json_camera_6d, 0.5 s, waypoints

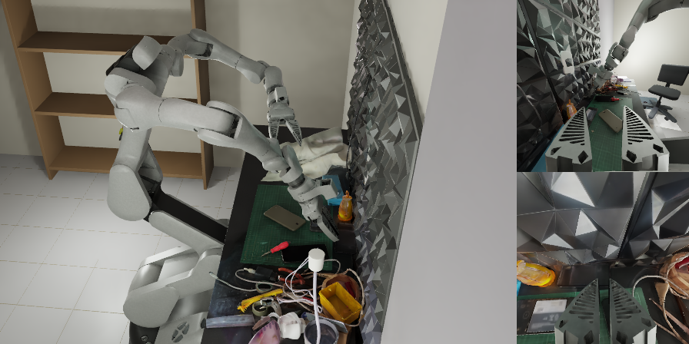R 255 209 1794, 54 75 39, -18 55 -81, 21. L 106 -105 1970, 14 81 -57, -99 9 -13, 85. Camera 1244, 0 -83 -56
{"right": {"position": [0.255, 0.209, 1.794], "rotation": [0.822, -0.371, -0.432, -0.178, 0.553, -0.814], "gripper": 0.021}, "left": {"position": [0.106, -0.105, 1.970], "rotation": [0.056, -0.580, -0.813, -0.988, 0.086, -0.129], "gripper": 0.085}}

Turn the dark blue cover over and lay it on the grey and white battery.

{"right": {"position": [0.262, 0.230, 1.780], "rotation": [0.809, -0.387, -0.443, -0.178, 0.556, -0.812], "gripper": 0.022}, "left": {"position": [0.106, -0.105, 1.970], "rotation": [0.056, -0.580, -0.813, -0.988, 0.086, -0.129], "gripper": 0.086}}
